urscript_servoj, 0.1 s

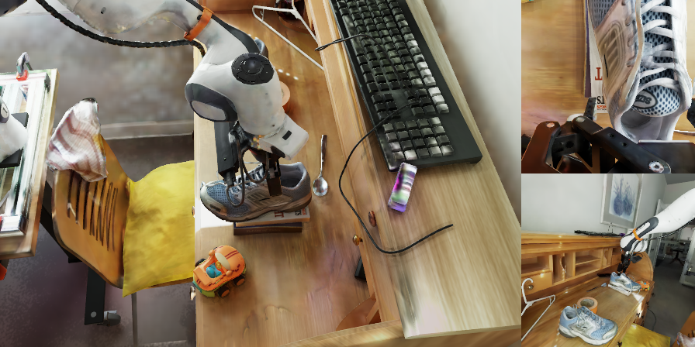R joints -11 39 -13 -90 15 136 -30, 685 -257 274, 13 -1 -99, 1 100 0, 88. Camera 582 -834 1171, 7 55 -83, 99 -12 0
servoj([-0.1870, 0.6765, -0.2198, -1.5743, 0.2596, 2.3751, -0.5221])
rq_move(0)

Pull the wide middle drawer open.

servoj([-0.1616, 0.5293, -0.2436, -1.6981, 0.2290, 2.3507, -0.5117])
